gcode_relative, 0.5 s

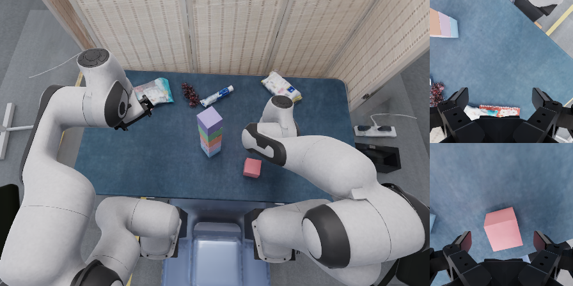R 303 -179 149, -17 5 -98, -43 -90 3, 85. L 322 292 374, 0 0 -100, -61 79 0, 85. Camera -39 12 1123, 36 0 -93, 3 -100 0

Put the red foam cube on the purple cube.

T1 G91 G1 X-28.6 Y10.6 Z-26.1 A1.5 B2.6 C7.2 S85.0
T2 G91 G1 X-5.2 Y35.6 Z-4.3
